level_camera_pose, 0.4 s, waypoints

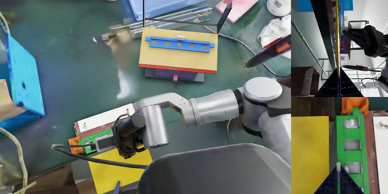R -108 870 52, -49 85 -16, -32 -1 95, 6. L -93 894 -84, 19 0 98, 0 -100 0, 3. Camera 919, 0 97 24, 100 0 0
R473718263451585484468499595006 L477723229519500598500400500003

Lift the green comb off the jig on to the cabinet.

R472714263450585484468499595000 L477723229519500598500400500000
